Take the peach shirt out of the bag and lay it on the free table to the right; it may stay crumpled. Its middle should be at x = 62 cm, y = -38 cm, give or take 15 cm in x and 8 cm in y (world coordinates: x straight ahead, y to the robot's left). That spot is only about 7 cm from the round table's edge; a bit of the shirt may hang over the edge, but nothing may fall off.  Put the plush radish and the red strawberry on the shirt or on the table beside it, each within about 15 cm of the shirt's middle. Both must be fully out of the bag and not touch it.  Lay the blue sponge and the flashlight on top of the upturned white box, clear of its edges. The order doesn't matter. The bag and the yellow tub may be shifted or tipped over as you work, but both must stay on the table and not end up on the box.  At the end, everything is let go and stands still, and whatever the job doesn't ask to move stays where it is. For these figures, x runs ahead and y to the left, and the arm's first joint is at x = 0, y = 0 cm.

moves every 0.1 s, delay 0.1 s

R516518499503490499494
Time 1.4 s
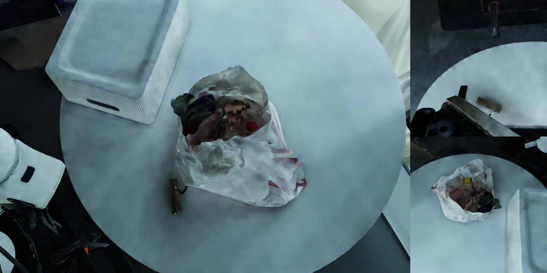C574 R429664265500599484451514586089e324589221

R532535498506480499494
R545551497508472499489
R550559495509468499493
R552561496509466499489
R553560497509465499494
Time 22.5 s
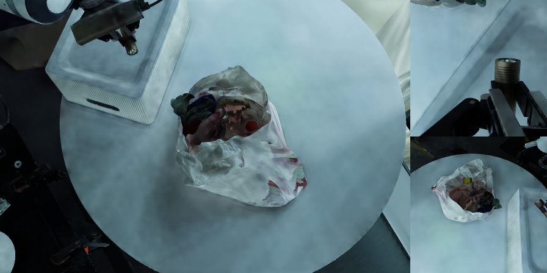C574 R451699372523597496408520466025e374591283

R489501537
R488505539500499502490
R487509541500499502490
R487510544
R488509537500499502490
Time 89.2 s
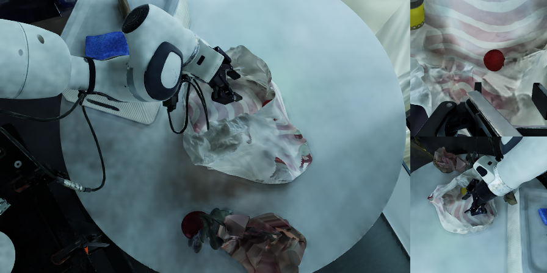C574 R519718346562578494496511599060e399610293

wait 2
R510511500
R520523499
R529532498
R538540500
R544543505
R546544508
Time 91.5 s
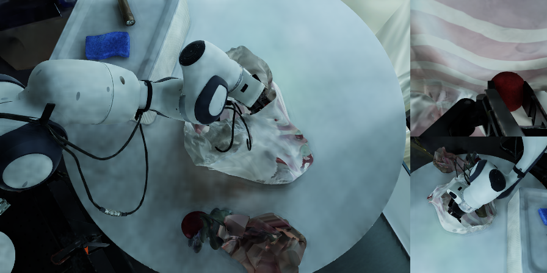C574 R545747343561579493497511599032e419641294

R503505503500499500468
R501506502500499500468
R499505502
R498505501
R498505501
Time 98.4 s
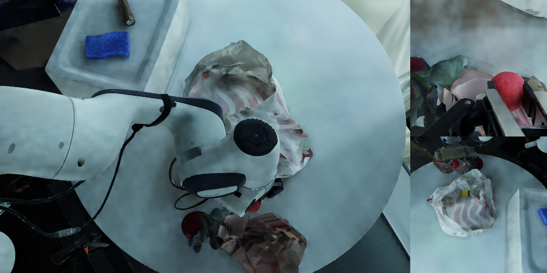C574 R526731275509598482599493513032e415610276

R510558498
R510543500
R509532500
R508518502503501499490
R506509503503501499490
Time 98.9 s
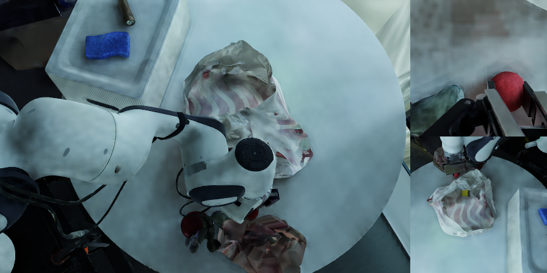C574 R528747273510598482599493512032e422620278

R503509502503500499522
R501509502503500500522
R500509503503500500522
R501508503502500500515
R502504502502500499507
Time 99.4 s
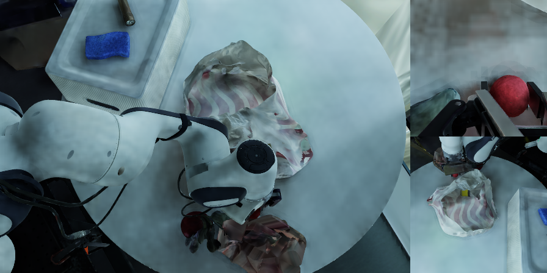C574 R528750273509598483599492511054e423622277

R502500502
R501498501
R500497501
R499497500
R498498500
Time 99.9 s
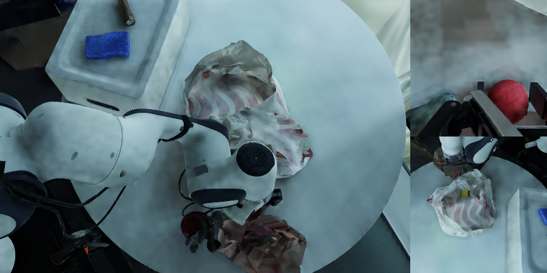C574 R529750274510598484599491511054e423622277

R498498500
R498498500
R498498500
R498498500
R498498500
R498498500
R498498500
R497499500
R497500500
R497500500
R497500499
R497500499
R498500499
hold
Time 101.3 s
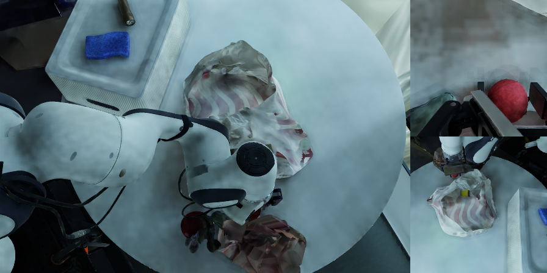C574 R529750274510598484599492511054e423622277

hold
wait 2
R497477504500496501500
R495453508500493501500
R488432509500491502506
R481420508500490503506
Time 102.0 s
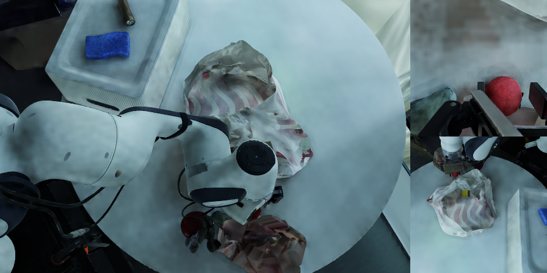C574 R529742276511598486598491516055e420616275

R469430499500484504509
R459446491500479505505
R452468482500473506509
R450483479500468507506
R447494477500465507510
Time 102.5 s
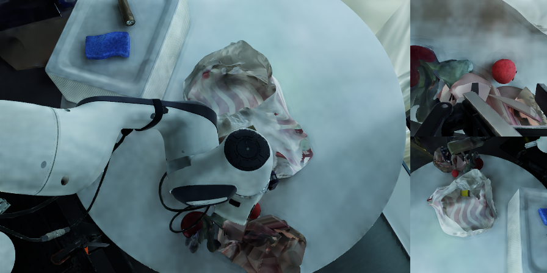C574 R518721276509599492590496543070e409600268

R448499476501464506506
R447501474502463505510
R447501472502463504506
R447501472503463504511
R447500472503463504506
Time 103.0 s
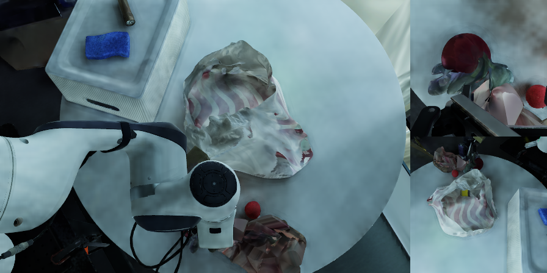C574 R498722267501600499561500579084e400591259

R463499479501475502505
R480498486500486500500
R494497493499494499500
R502498496499497498500
R505500495
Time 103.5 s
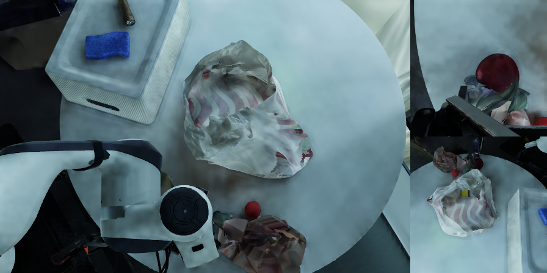C574 R488722264499600502542499591089e394586253

R506501494
R505501494
R504501495
R503501497
R502501499
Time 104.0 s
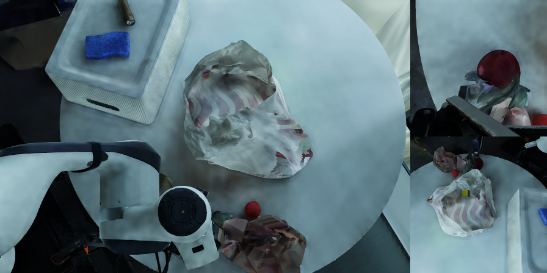C574 R489722262500600501541499591089e394586253

hold
hold
hold
hold
hold
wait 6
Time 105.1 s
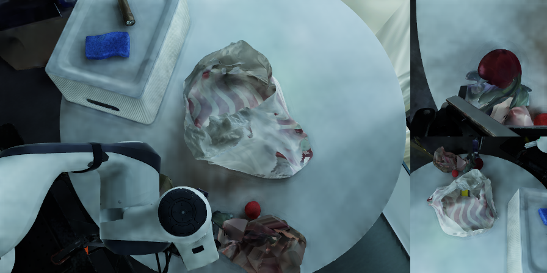C574 R489722262500600501542499591089e394586253

hold
hold
hold
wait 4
R501515501500506501500
R503530502500513501500
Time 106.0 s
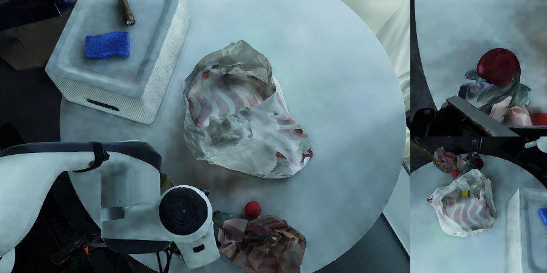C574 R489722262500600500543500590089e396587254

R504534502500514500500
R505540504500515500500
R505542505501515500500
R505538505501511500500
R505533504502507500500
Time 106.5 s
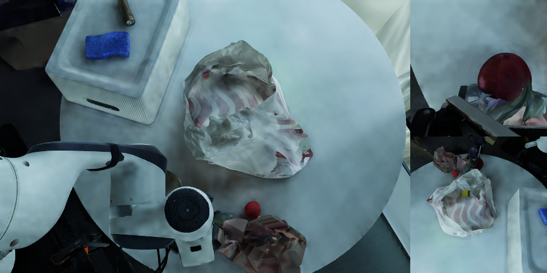C574 R490736262499600498557502582089e403592258

R504528504502504500500
R504525503502502499500
R504524502
R503524501
R503517500
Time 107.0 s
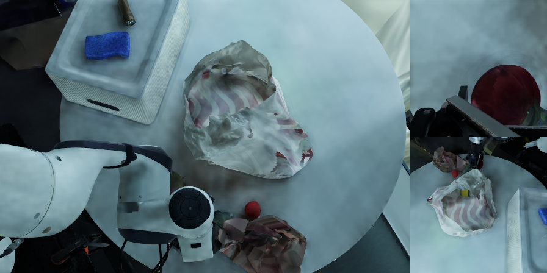C574 R490746263500600498560502580089e409597261

R503510500
R503503500503500500460
R503500501503500500460
R502499500503499500460
R500499500502499500460
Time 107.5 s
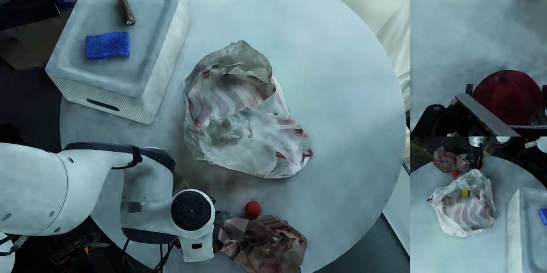C574 R491749263500600499560501580071e411599262

R498500500501499500460
R498500500500499500460
R498500501500500500460
R498500501
R498500501
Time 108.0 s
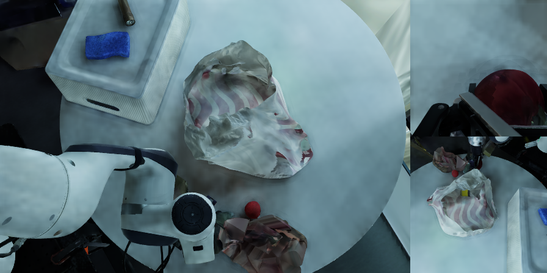C574 R491749263500600500560500580071e410599261

R498499500
R498499500
R491494500
R483489500
R479480498
R477471496
R480463492
R482457489
R485465490
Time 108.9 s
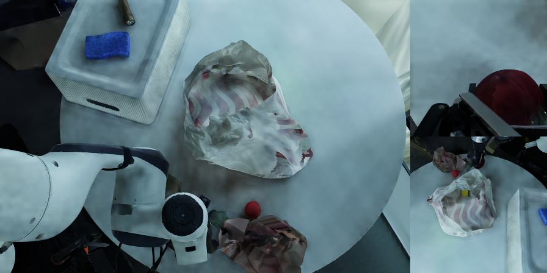C574 R487742262501600501559499581071e406595259

R486476493
R488486495
R489493496498501502490
R491495497498501502490
R492495497498501502490
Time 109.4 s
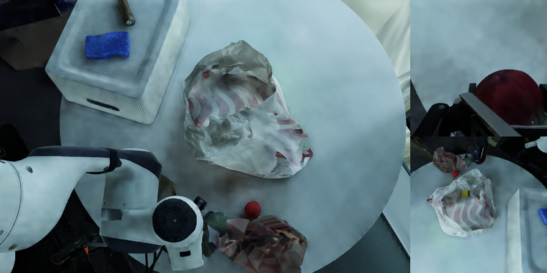C574 R486737261501600502559498581071e401591257

R494495497
R496495498
R498496499
R499498500
hold
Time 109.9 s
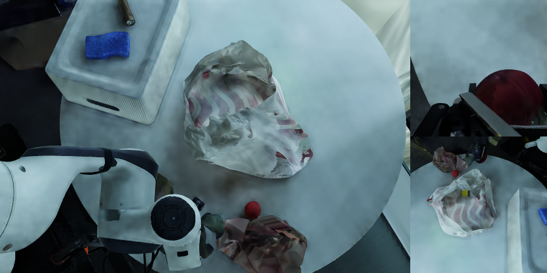C574 R484736260500600500560500580071e400590256

hold
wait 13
R505500493499489498490
R508499487499479496490
R511498481500470495490
R511498477500465494490
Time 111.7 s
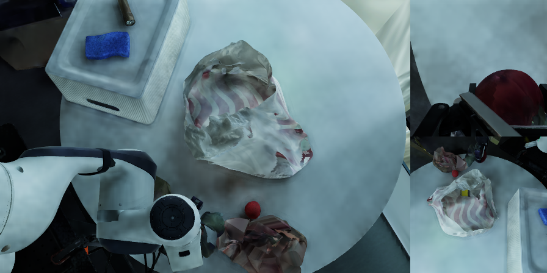C574 R485735259501600500547500588071e400590255

R511498475501463494490
R510497476501463493490
R510497479501462493490
R510497481501462493490
R513498480501462493490
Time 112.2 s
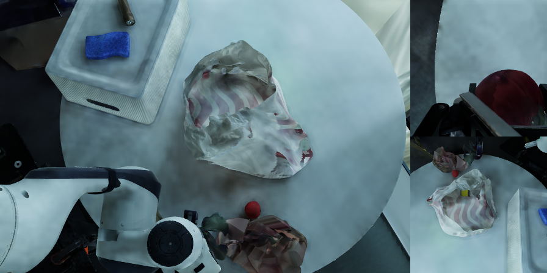C574 R489735250507600502503498600071e402590250

R516500479501463493490
R520504478502463493490
R525508478502463492490
R526515481502468493490
R526520485501474494490
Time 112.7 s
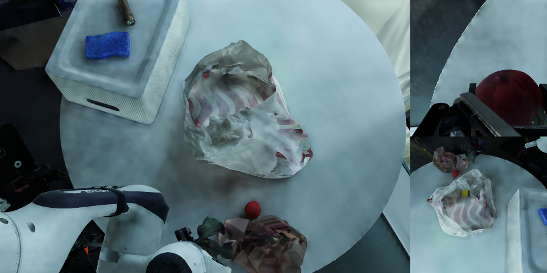C574 R494736242512599507458499591070e405592244

R522525492501483495490
R518527499501490496490
R515528503501495497490
R513528503501497497490
R512519502501498497490
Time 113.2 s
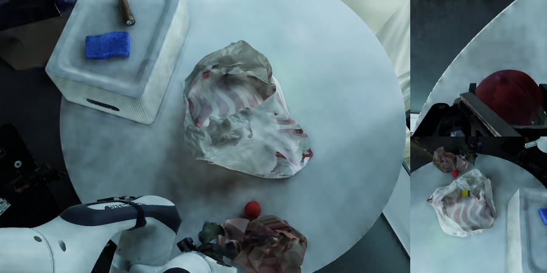C574 R497745240512599508446500584070e411596241

R512511500501499497490
R511504498501499497518
R511500498502499497518
R510499498502499497518
R509500498502499498512
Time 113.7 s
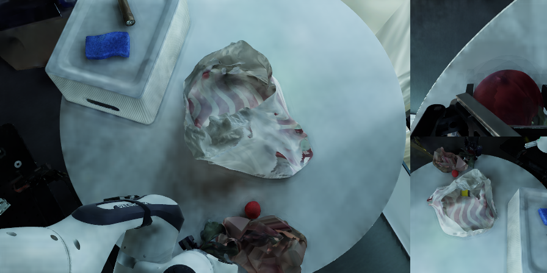C574 R498748240513599509446499584087e414599241

R507501498
R504502499
R502502501
hold
hold
